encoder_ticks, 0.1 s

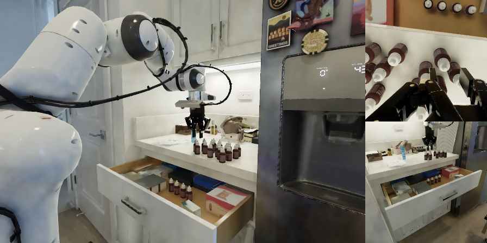R joints -4 34 -5 -77 2 113 7, 722 -99 96, 3 -1 -100, 28 96 -1, 36. Camera -183 -369 278, 93 36 -12, 36 -93 0
2003,2430,1994,1171,2067,3329,2123,36

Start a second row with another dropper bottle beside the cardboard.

2004,2436,1993,1151,2067,3356,2125,36
